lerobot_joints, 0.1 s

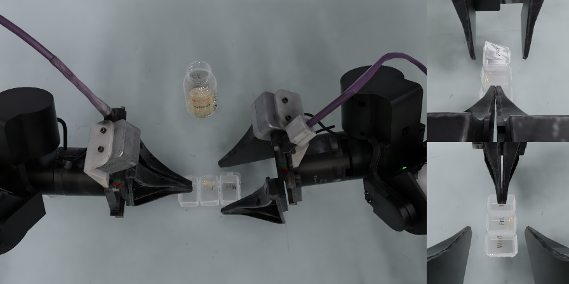R joints 25 109 31 50 -62 -24, 257 -31 46, 1 98 -22, 100 -1 -1, 61. L joints -24 113 33 52 64 25, 262 28 41, -1 -98 -19, -100 2 -1, 0. Camera 96 -14 459, 48 0 -88, -6 -100 -3
{"right_j1.pos": 24.7, "right_j2.pos": 108.6, "right_j3.pos": 30.8, "right_j4.pos": 50.2, "right_j5.pos": -62.4, "right_j6.pos": -24.2, "right_grip.pos": 72, "left_j1.pos": -23.9, "left_j2.pos": 112.5, "left_j3.pos": 32.7, "left_j4.pos": 52.3, "left_j5.pos": 64.3, "left_j6.pos": 25.2, "left_grip.pos": 0}

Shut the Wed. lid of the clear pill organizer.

{"right_j1.pos": 22.3, "right_j2.pos": 106.9, "right_j3.pos": 29.7, "right_j4.pos": 55.6, "right_j5.pos": -65.4, "right_j6.pos": -19.5, "right_grip.pos": 62, "left_j1.pos": -23.9, "left_j2.pos": 112.6, "left_j3.pos": 32.7, "left_j4.pos": 52.3, "left_j5.pos": 64.4, "left_j6.pos": 25.2, "left_grip.pos": 0}
